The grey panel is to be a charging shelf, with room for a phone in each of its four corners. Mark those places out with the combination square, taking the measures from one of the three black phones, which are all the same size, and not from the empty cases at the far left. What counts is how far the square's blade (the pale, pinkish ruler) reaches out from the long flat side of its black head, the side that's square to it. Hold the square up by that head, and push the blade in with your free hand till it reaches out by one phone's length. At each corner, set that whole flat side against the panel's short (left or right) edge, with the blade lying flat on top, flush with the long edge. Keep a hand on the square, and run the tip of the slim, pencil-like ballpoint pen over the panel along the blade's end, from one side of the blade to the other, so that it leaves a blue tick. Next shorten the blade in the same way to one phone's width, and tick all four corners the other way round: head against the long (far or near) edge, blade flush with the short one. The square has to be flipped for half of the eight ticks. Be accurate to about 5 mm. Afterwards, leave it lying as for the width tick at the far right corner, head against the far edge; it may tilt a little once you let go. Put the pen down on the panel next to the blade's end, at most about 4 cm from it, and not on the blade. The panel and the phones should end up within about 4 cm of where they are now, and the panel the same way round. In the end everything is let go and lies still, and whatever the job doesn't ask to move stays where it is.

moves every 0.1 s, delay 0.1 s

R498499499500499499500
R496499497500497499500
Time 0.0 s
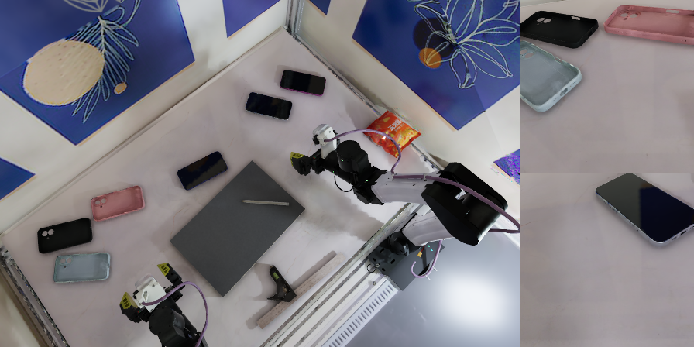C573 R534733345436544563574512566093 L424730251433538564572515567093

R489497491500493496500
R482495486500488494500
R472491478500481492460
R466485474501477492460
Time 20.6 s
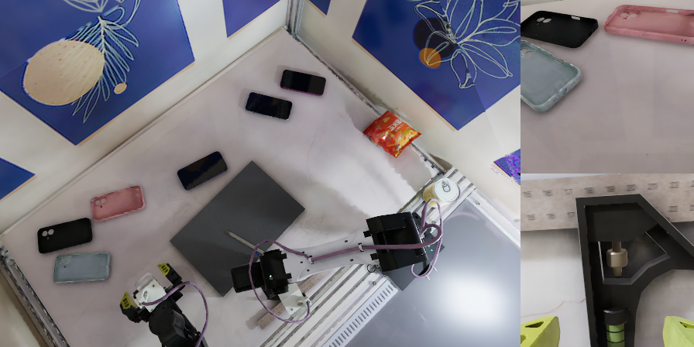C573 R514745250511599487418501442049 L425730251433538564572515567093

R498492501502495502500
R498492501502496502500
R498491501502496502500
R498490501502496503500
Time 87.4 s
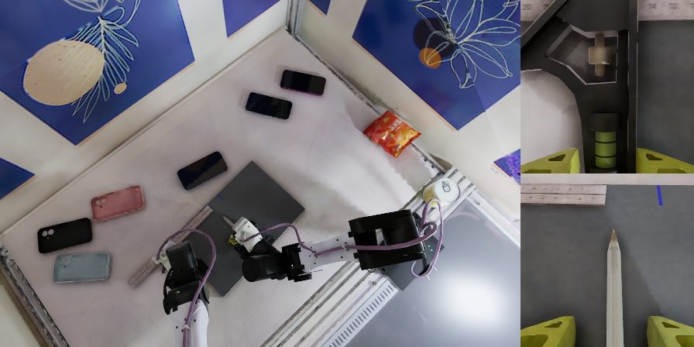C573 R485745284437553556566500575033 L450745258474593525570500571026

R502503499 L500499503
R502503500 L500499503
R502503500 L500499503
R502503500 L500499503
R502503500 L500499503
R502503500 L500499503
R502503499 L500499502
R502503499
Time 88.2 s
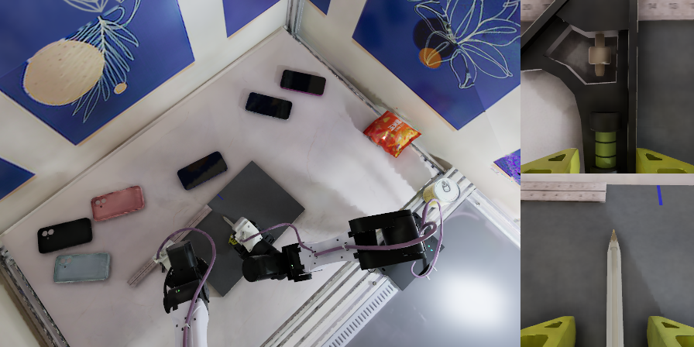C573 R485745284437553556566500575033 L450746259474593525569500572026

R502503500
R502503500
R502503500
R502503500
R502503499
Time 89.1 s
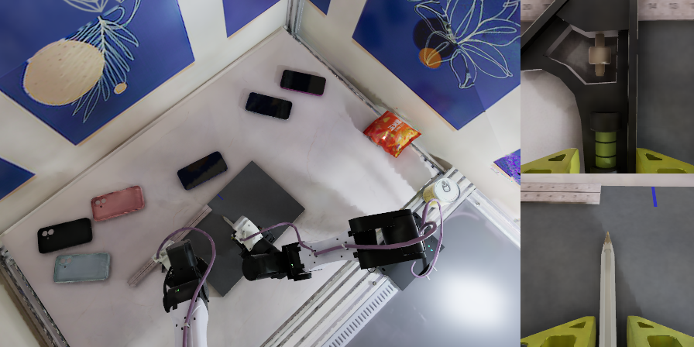C573 R485745285438553557567499574010 L450745259474593525569501572026

R501502495499499498494 L500500500499500499490
R501501496499499498494
R501501495499499498494
R500496495
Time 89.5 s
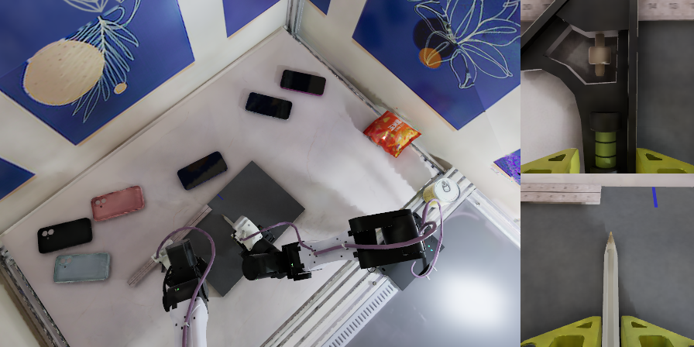C573 R485745285437553557567499574007 L450745259474593524569501572026

R500492495
R500484495
R500477495498500499494
R500472494494501499494
R499467493490502500494
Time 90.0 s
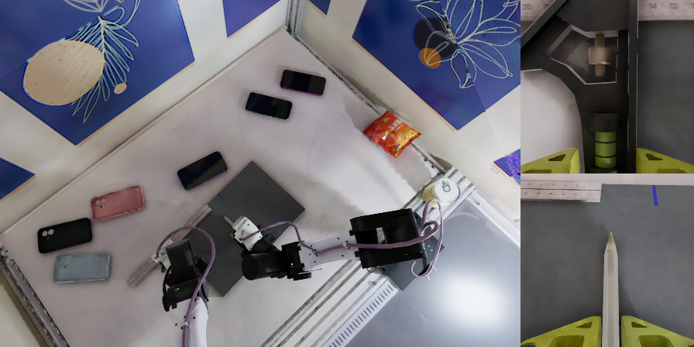C573 R486745285438555556567498575007 L450745259474594524569501572026

R497463493484505501494
R494461493480507502494
R492459495477509503494
R490457497475510504494
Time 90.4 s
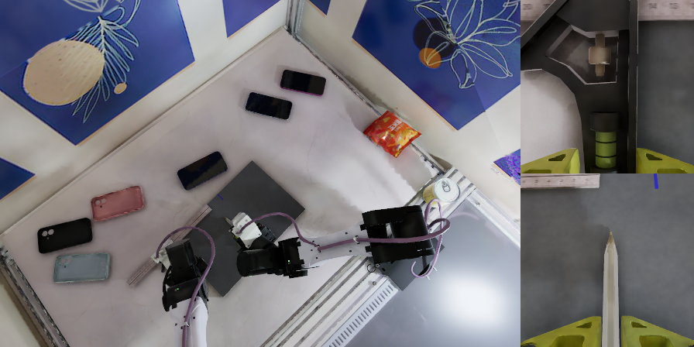C573 R486743284445568548569505572007 L450745259474594524569501572026

R489456500474510504494
R487456502474510505494
R486456505474510505494
R484456506474510505494
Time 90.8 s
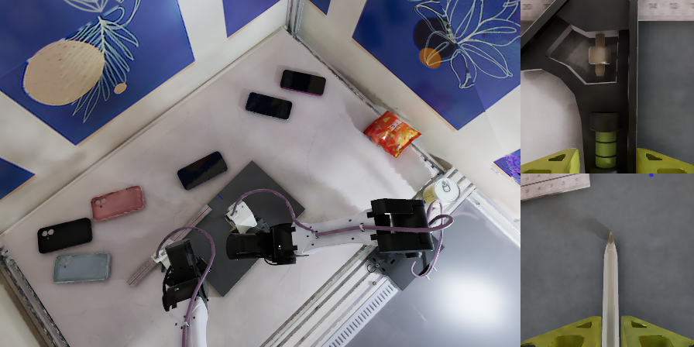C573 R485740285452581534576519562007 L450745259474594524569501572026

R480458508475510505494
R479462509475509504494
R479472510476508502494
R482480511476507500494
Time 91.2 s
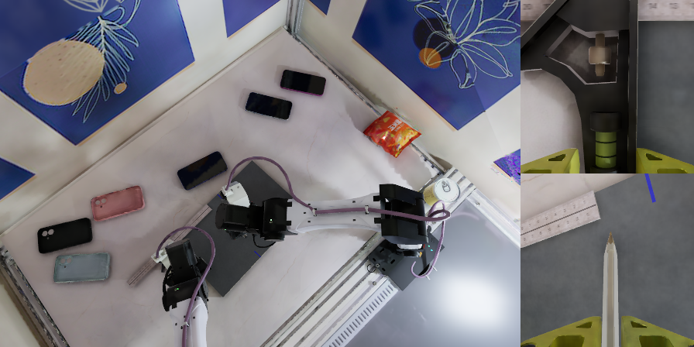C573 R480732290454587516581535546007 L450745259474594524569501572026

R483482510479506499494
R483480508481505500494
R484479505486504502494
R486479503489503502494
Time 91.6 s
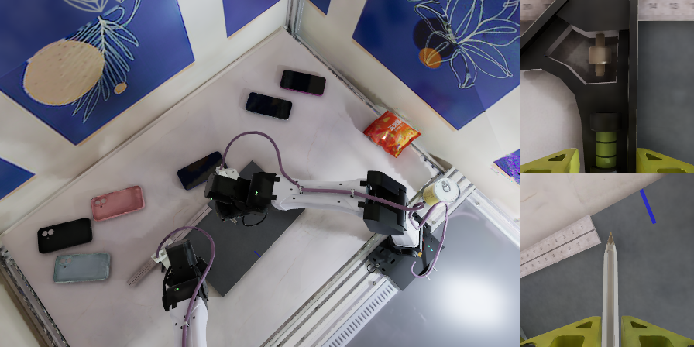C573 R476732296458591499586540531007 L450745259474594524569501572026

R489481501493503503494
R489480501496502504494
R490480500499502504494
R489479501501501505494
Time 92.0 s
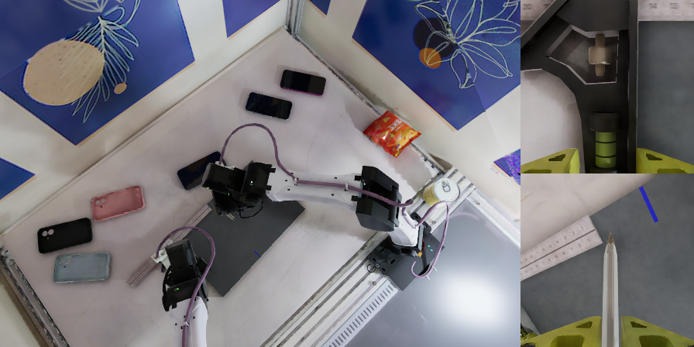C573 R476732296460591490588541526007 L450745259474594524569501572026

R488480502502501505494
R489481502503502505494
R488484502503502506494
R488490502503501505494
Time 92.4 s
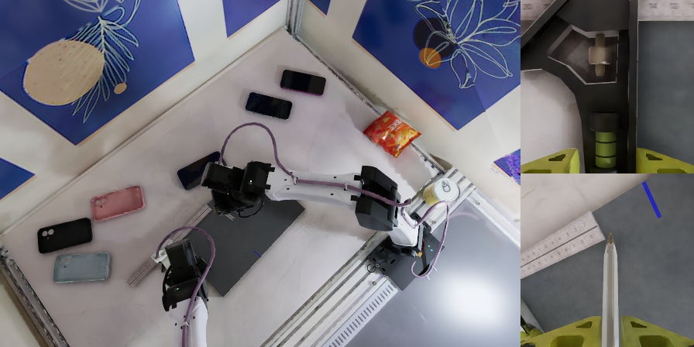C573 R475732296460591489588541525007 L450745259474594524569501572026

R489494501503501505494
R489497501503501505494
R488499500503501505494
R488499500503501505494
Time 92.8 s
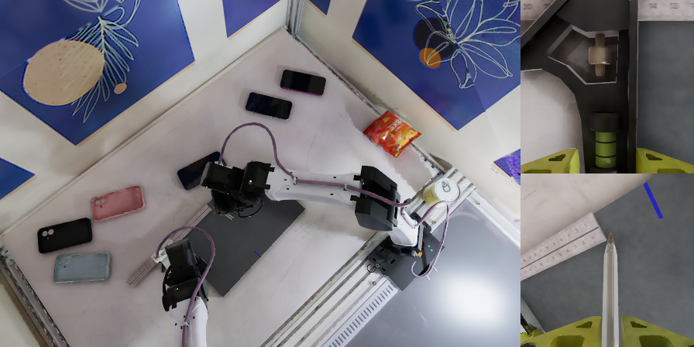C573 R475732296460591489588541524007 L450745259474594524569501572026

R489501500503501505494
R489502500503501505494
R489499500503501505494
R488496500504501505494
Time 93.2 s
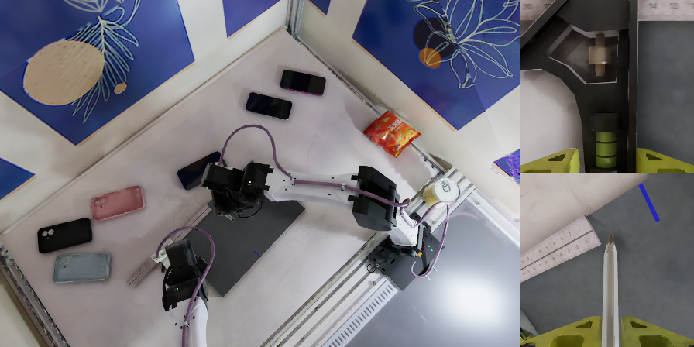C573 R475734296460591489588541524007 L450745259474594524569501572026

R488495501504501505494
R489495501504501505494
R489495501504501505494
R490495501504501505494
